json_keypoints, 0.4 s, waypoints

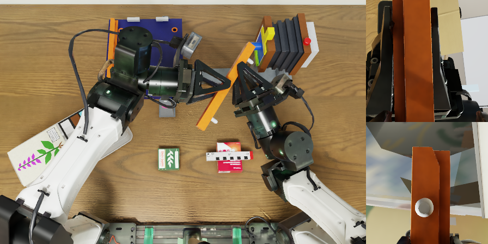R 330 -91 329, 83 44 34, 24 28 -93, 20. L 286 -48 340, -3 -99 -14, -20 -13 97, 44. Camera 22 31 890, 33 -1 -94, 0 -100 1
{"right": {"points": [230.9, -143.7, 287.5, 325.6, -96.0, 347.2, 335.1, -85.1, 310.1]}, "left": {"points": [289.6, 70.3, 357.3, 279.8, -52.7, 371.2, 292.4, -44.3, 309.5]}}

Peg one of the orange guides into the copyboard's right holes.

{"right": {"points": [231.0, -143.6, 287.2, 327.2, -94.2, 341.1, 333.8, -86.6, 315.4]}, "left": {"points": [295.3, 67.4, 347.6, 289.5, -56.1, 359.9, 300.2, -46.2, 297.7]}}
